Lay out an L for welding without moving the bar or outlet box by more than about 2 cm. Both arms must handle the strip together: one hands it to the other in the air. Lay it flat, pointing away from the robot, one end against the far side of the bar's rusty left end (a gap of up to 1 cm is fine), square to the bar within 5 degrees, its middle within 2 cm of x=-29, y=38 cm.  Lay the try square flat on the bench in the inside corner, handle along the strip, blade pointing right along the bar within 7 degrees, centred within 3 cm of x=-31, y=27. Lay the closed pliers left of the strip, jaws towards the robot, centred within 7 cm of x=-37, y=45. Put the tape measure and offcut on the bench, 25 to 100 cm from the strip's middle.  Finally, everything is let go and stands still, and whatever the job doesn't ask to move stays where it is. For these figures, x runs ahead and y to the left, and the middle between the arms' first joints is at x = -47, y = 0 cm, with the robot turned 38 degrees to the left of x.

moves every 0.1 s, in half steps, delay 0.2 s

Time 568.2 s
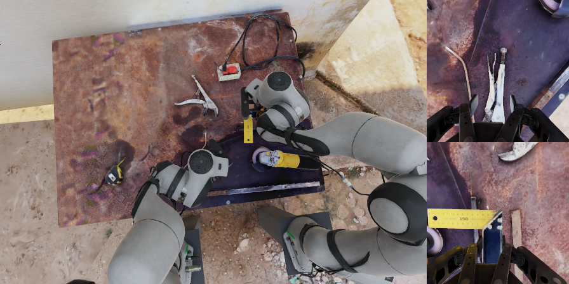C581 R548759322500600500501500600039e601626240 L489761264500600501563500423066e454611190

L498496497
L500494496
L500494496
L500494496
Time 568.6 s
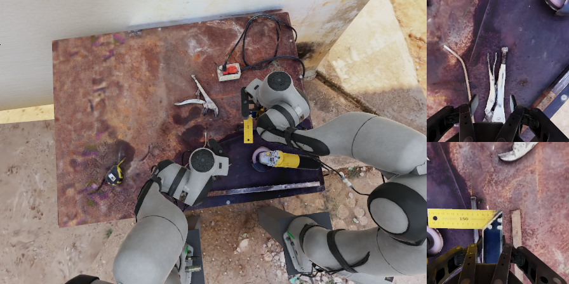C581 R548759322500600500501500600039e601626240 L489763264499600500564500423066e456611191

L500494496
L500494496
L500494496
L500494496
L500512496
L499528494
L500540496
L499546498
L498544504
L495546508500504504500
